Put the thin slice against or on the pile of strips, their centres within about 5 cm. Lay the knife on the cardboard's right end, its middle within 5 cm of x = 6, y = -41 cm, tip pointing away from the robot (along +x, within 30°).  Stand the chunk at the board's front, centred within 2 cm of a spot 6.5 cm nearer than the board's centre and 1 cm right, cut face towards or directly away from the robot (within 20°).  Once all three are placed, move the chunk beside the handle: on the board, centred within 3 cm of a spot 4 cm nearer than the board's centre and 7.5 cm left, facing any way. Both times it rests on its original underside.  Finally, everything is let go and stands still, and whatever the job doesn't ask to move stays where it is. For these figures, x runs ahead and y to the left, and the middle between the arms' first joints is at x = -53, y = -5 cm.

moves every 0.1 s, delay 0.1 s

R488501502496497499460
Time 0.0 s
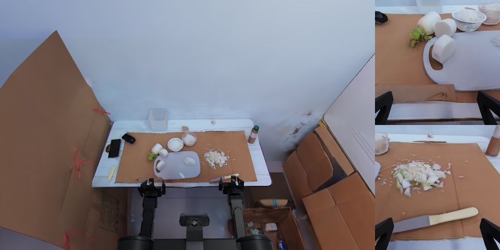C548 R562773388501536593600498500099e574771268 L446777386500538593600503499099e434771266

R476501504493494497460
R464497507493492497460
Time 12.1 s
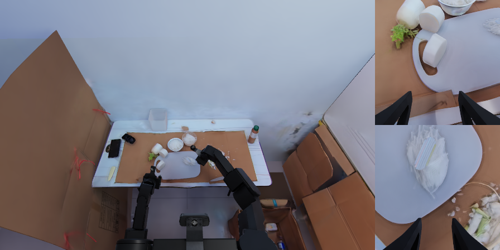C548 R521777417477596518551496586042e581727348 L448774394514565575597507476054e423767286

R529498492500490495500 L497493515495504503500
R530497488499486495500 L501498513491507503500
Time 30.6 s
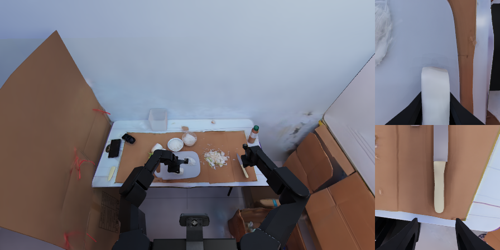C548 R594772407499600500598501518043e618699336 L483781404534594498499498400026e423722349

L498486506
L499490506
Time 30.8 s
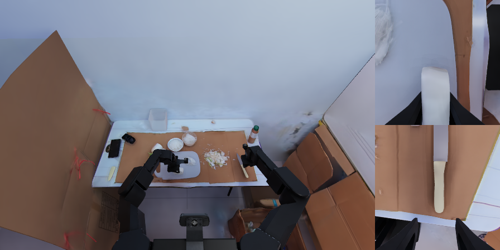C548 R594772407499600500598501518043e618699336 L483781404534594498499498400026e423722349

L499490506
L498491506
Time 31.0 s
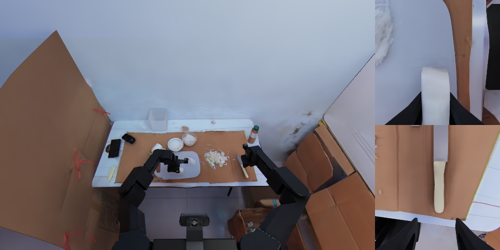C548 R594772407499600500598501518043e618699336 L483781404534594498499498400026e422722349

L498491506
L498491506
L499492505
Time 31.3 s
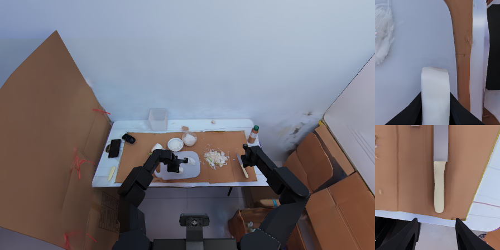C548 R594772407499600500598501518043e618699336 L482780405534594498499499400026e422722349

L501494504
L501497502
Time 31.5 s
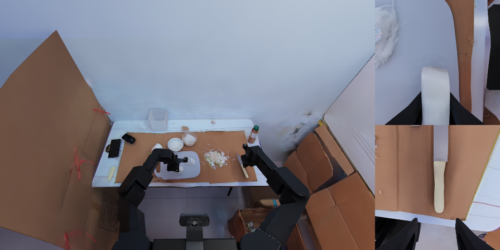C548 R594772407499600500598501518043e618699336 L482779406534594499499500400026e422721349

hold
hold
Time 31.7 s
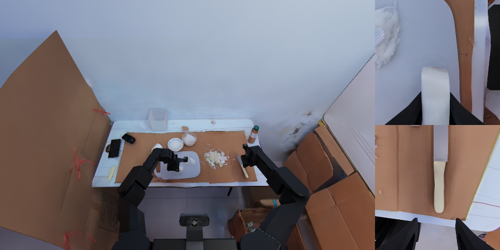C548 R594772407499600500598501518043e618699336 L482779406534594500499500400026e422721349

L489499503
L479499506
L465499510
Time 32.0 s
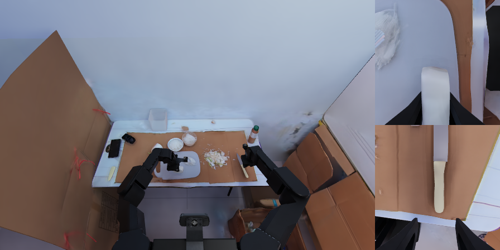C548 R594772407499600500598501518043e618699336 L481777406535594500497501400026e421720349

L460501511499497501490
L471503508499497501490
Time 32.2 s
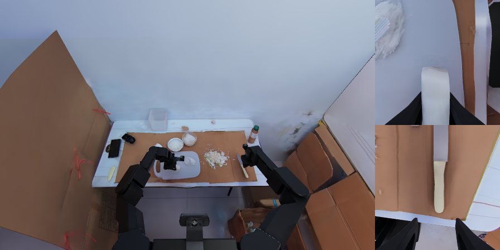C548 R594772407499600500598501518043e618699336 L472777409535594500498501400026e418718349

L478506506
L482508504
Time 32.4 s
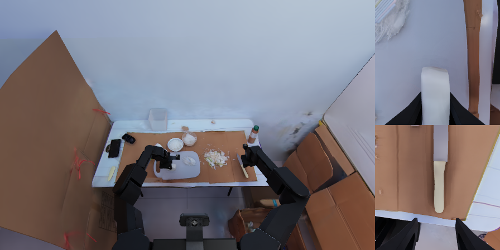C548 R594772407499600500598501518043e618699336 L469778410535594501498501400026e417717349

L482507504e498487504
L484509504e498487505
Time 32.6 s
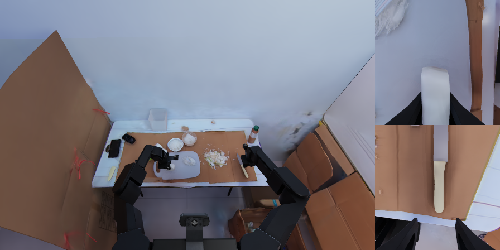C548 R594772407499600500598501518043e618699336 L468778410537593500498501400026e417715350

L483512502499499503490
L488514500498499503490
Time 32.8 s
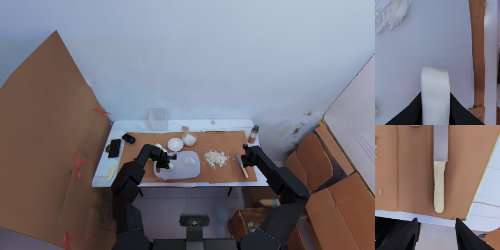C548 R594772407499600500598501518043e618699336 L465779411536593501498502400026e417713350

L492513499
L495509500
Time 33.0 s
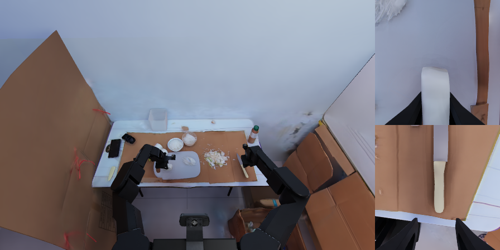C548 R594772407499600500598501518043e618699336 L462782412535594501499501400026e417713351

L497508500
L498509500
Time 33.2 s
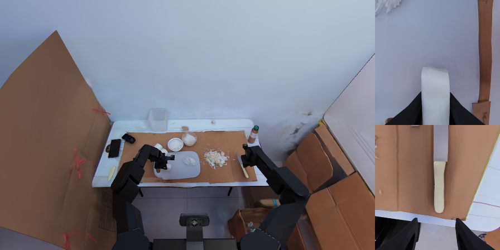C548 R594772407499600500598501518043e618699336 L462782412535594501500501400026e417712351

L499511499
L501509499e504494504
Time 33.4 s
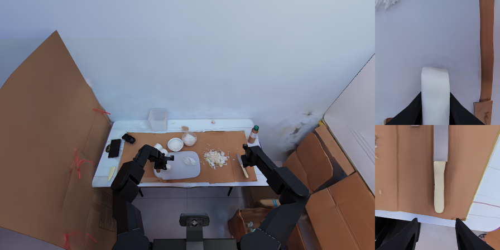C548 R594772407499600500598501518043e618699336 L461784412535594500500500400026e417712351

L502505499e503494504
L500503499
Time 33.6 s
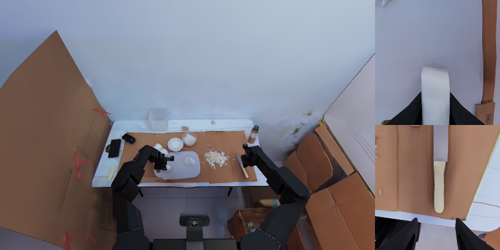C548 R594772407499600500598501518043e618699336 L461784412535594500499500400026e418711352

L499504498
L500504499
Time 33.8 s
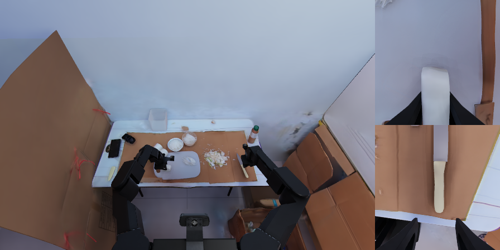C548 R594772407499600500598501518043e618699336 L461784412535594500499500400026e418711352

L500503499
L500503499
L501502499
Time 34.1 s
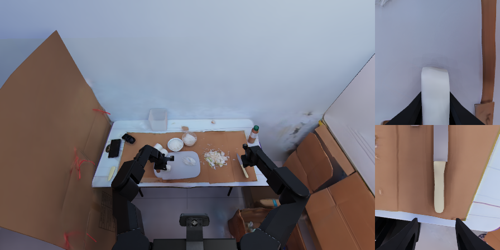C548 R594772407499600500598501518043e618699336 L461785412535594500500500400026e418710352

L501502499
L502502499
L501502499
L501502499
L501502499
L500502499
L500502498
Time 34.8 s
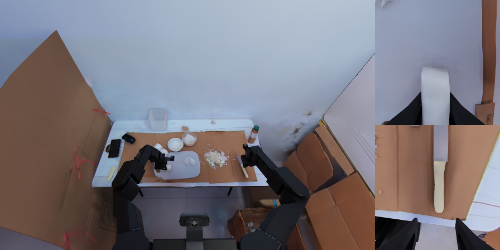C548 R594772407499600500598501518043e618699336 L461785412534594500499500400026e418710352

L500502499
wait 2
L500501499500499500530
L500501499500500500530
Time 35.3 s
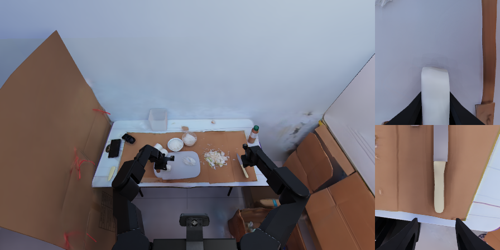C548 R594772407499600500598501518043e618699336 L461785412533595500500500400033e418710352

L501500499500500498523
L499500499500500500505
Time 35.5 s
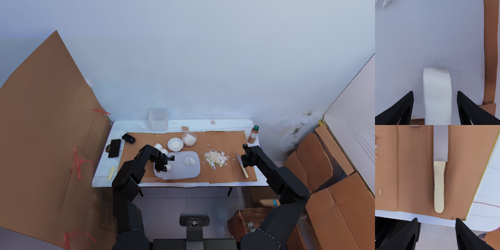C548 R594772407499600500598501518043e618699336 L462785412535594500500500400054e418710352

L498500499
hold
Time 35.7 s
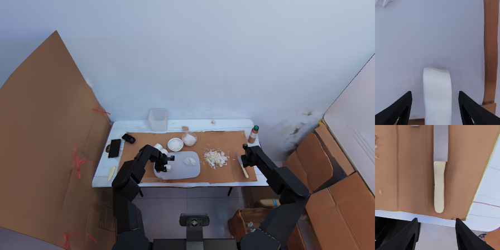C548 R594772407499600500598501518043e618699336 L461785412533594500500500400055e418710352

hold
L495488499
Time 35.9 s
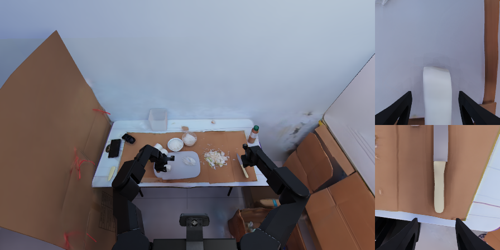C548 R594772407499600500598501518043e618699336 L461785412533594500500500400055e418710352

L491476499
L486463502
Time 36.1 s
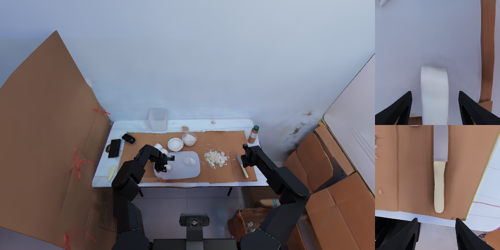C548 R594772407499600500598501518043e618699336 L461782411533594498499499400055e416710351

L481457504
L484456507
